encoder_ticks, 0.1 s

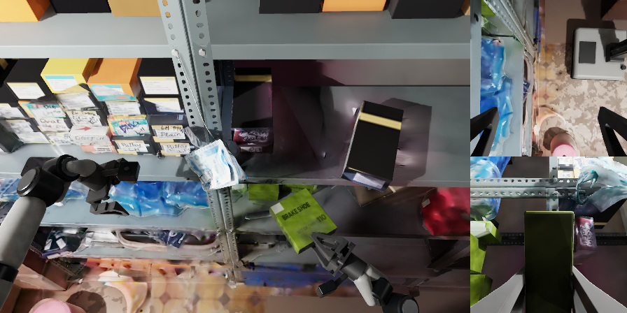R joints 31 54 51 -135 -1 -49 -29, 422 -207 -26, 60 80 -1, 0 1 100, 36. L joints -8 129 28 -110 69 9 -89, 467 274 81, 2 -44 -90, -100 -5 0, 89. Torso joints 640. Base. Camera 86 -53 816, 57 7 -82, 7 -100 -4
2404,2661,2623,510,2038,1487,1717,36,1957,3515,2366,800,2836,2154,1035,89,640,0,0,2048

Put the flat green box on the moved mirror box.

2403,2682,2711,511,2154,1523,1653,0,1957,3515,2366,800,2836,2154,1035,89,640,0,0,2048
